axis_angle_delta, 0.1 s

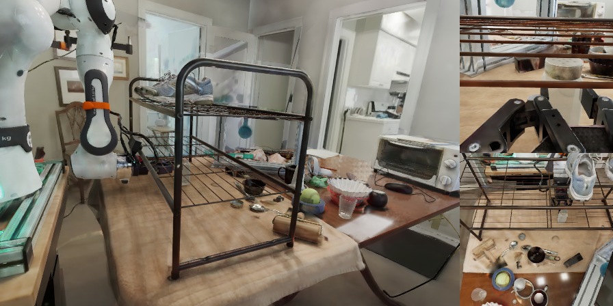R 450 233 82, 100 -1 -7, -1 -100 1, 40. Camera 201 -661 358, 45 86 -23, 89 -45 7

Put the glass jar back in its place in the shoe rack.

position: 0.2 -0.1 -0.1; rotation: 0.22 -0.63 -0.74 0.2; gripper: 0.1
